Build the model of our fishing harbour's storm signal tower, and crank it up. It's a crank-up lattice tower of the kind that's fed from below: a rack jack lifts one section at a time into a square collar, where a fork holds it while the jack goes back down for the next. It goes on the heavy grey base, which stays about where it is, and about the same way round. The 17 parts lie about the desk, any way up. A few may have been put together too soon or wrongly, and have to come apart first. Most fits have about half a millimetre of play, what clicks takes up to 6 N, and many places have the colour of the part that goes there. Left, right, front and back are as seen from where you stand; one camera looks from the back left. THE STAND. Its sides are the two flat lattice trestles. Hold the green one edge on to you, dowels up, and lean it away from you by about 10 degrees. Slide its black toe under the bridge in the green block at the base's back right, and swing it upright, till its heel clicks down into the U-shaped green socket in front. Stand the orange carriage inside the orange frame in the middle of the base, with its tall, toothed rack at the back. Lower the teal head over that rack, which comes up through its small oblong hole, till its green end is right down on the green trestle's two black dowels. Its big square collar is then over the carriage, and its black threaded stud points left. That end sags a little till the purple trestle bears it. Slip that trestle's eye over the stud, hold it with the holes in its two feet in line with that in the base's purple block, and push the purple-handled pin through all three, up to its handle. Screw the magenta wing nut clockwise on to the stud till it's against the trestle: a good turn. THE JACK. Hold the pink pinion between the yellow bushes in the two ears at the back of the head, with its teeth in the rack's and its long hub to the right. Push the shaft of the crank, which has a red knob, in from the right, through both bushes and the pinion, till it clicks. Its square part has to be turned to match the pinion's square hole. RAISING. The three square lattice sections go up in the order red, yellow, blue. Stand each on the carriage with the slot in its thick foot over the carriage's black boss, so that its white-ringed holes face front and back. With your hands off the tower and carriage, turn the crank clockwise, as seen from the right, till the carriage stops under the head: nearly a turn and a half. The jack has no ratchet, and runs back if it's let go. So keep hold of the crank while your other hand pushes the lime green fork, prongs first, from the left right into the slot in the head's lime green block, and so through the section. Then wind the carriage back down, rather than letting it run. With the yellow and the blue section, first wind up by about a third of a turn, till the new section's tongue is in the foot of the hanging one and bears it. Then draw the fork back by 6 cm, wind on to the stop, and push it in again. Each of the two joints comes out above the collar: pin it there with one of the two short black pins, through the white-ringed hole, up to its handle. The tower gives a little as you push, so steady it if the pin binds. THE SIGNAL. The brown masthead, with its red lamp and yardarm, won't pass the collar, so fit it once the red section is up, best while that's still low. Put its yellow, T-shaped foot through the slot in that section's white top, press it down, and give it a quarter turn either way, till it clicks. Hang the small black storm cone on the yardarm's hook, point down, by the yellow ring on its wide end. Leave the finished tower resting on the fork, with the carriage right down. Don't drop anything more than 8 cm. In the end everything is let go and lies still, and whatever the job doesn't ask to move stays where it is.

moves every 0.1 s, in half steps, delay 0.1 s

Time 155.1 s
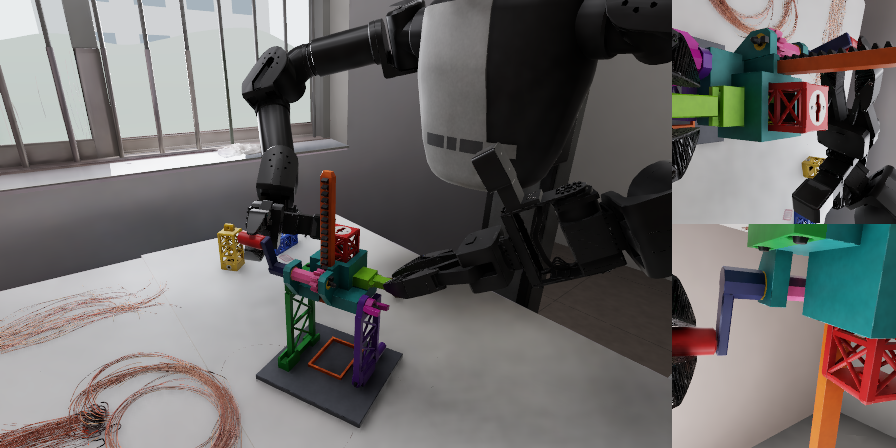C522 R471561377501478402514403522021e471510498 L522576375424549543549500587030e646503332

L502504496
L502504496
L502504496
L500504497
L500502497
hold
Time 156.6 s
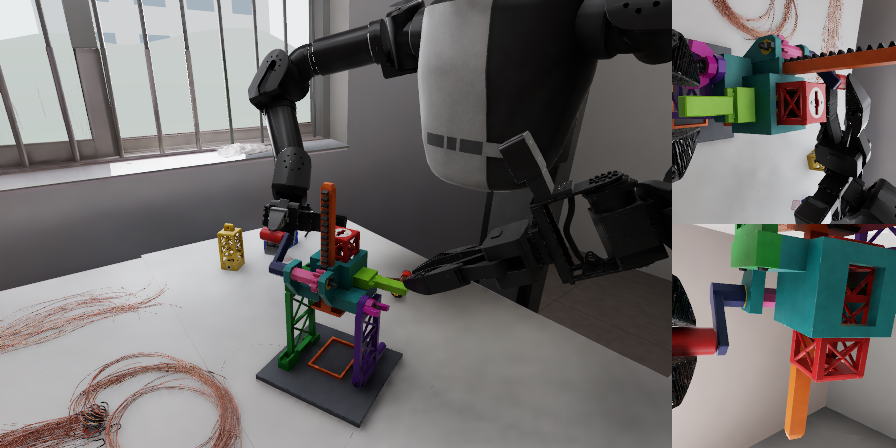C522 R477565389501479402514403521021e473511505 L528572371427551545554503584030e650495332

R506550510 L494484490481518506500
R501552502 L499486493482516507500
R495552488 L511484488479510510500
R490548479 L525482486478506511500
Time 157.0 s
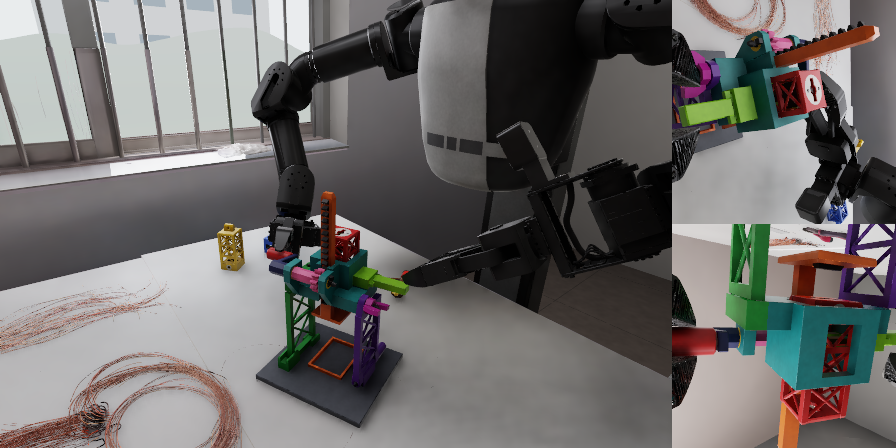C522 R478576391501479402514403521021e474517501 L528570369430554546563517576030e650493332

R484540469 L536478490478502508500
R480534462 L543478492480500507500
R476522457 L537480497486500505500
R475512453 L533488498490498501500
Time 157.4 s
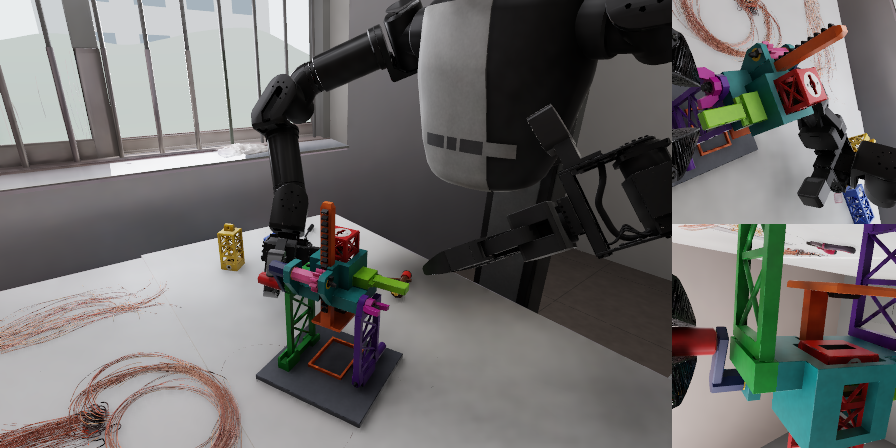C522 R475583386501479402514403521021e476523494 L534566366426555539562532571030e654483334

R475498453 L517492501
R475488453 L507496505
R475476456 L500498506
R476464460 L500498506
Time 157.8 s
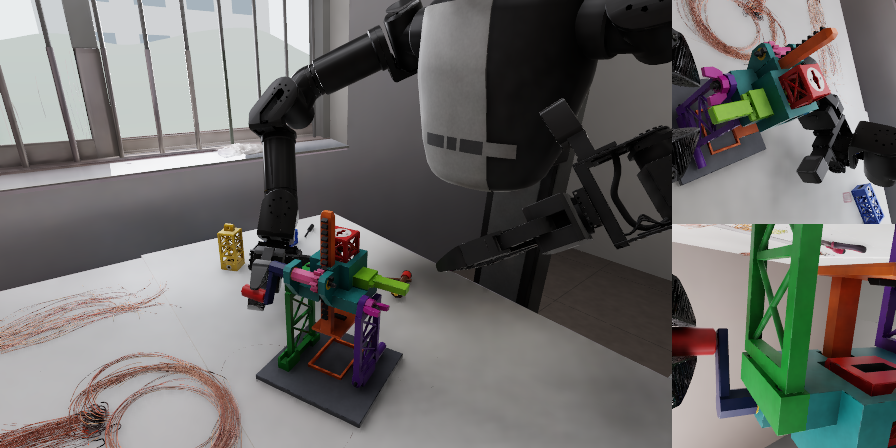C522 R470583376501479402513403521021e477524486 L538565366426557536561535571030e656476336

R481454469 L498498504
R485444473
R491438487
R496434495
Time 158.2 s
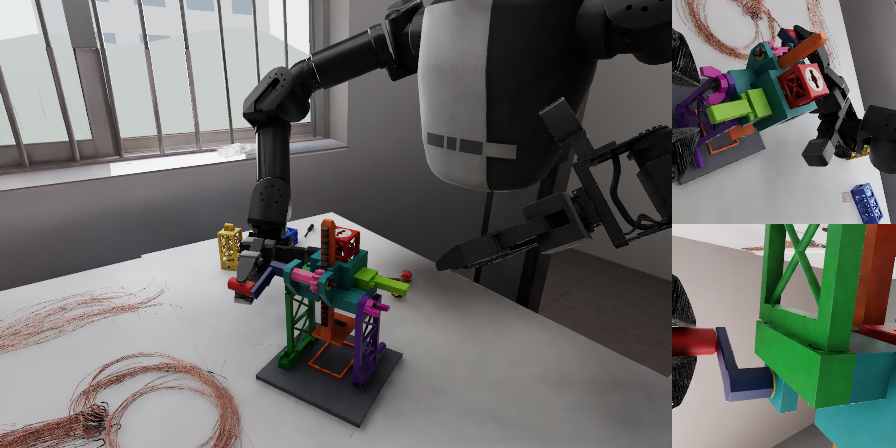C522 R467576371501480402513403520021e474519486 L538564366426557536561535571030e656476336

R505438509
R510440518
R518452530
R522462537
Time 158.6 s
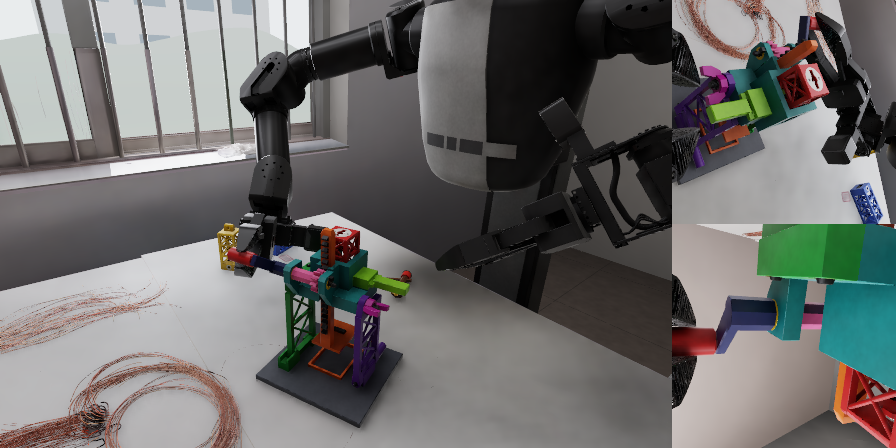C522 R468566372501479402514403521021e471513492 L538564366426557536561535571030e656477336

R524476543
R525488544
R525502544
R525512544
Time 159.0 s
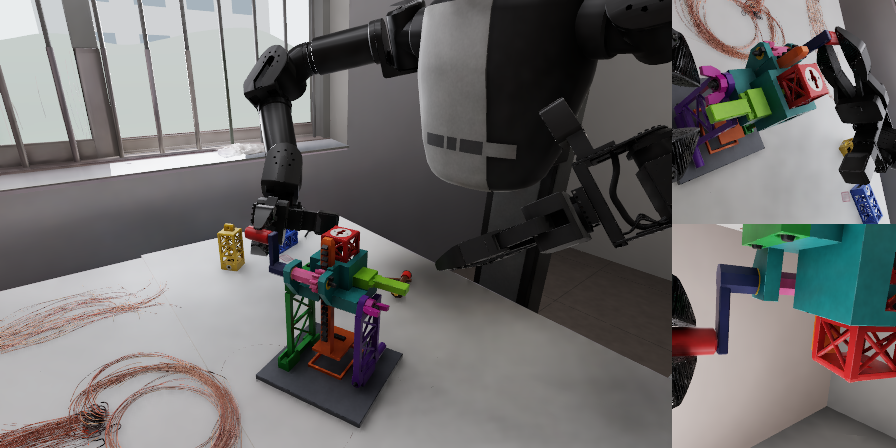C522 R472561381501479402514403521021e471509501 L538564366426557536561535571030e656477336

R521526540
R519536534
R513540524
R509540513
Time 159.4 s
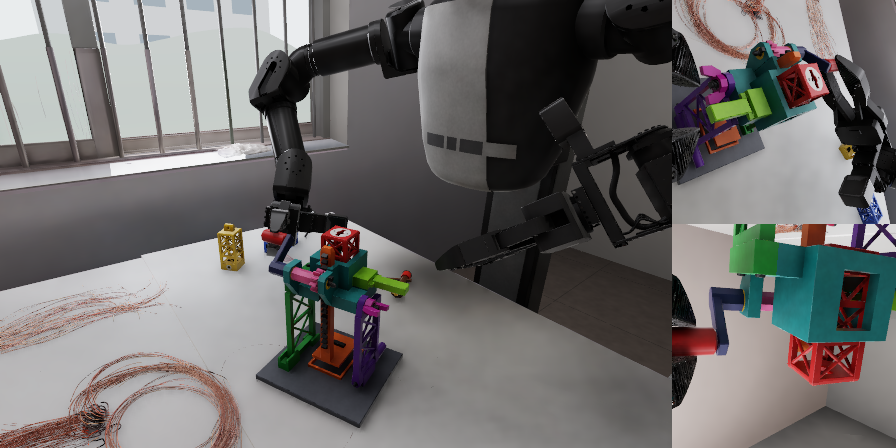C522 R477566390501479402513403521021e473511505 L538564366426557536561535571030e656477336

R504530505
R500524500
R499510498
hold
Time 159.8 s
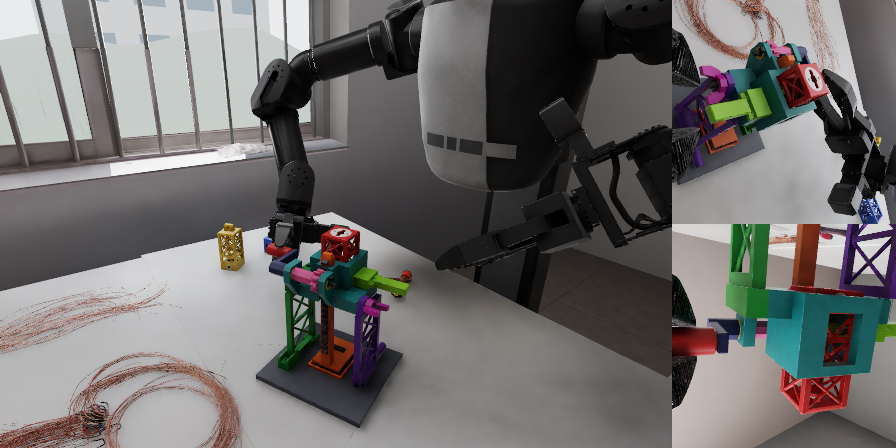C522 R478573391501479402514403521021e474515503 L538564366426557536561535571030e656477336

R499494498
R497494497
R497494497
R499496498
R499496498
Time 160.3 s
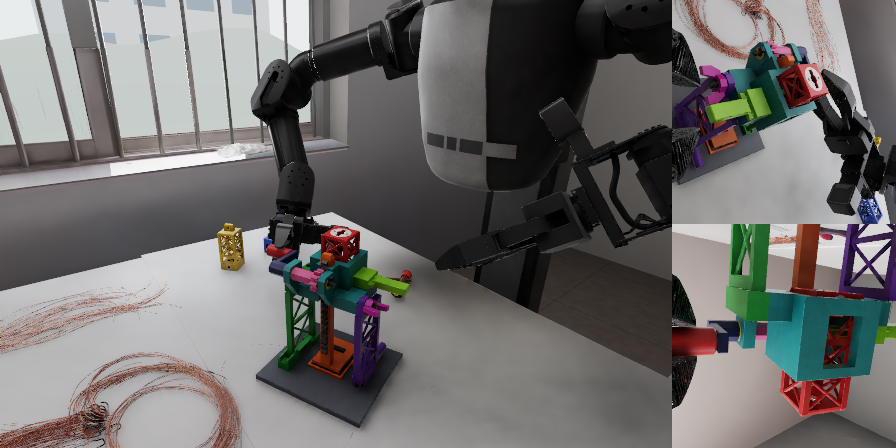C522 R478573391501479402514403521021e474515503 L538564366426557536561535571030e656477336

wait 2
R500506497
R500514497
R500520497
R499520496
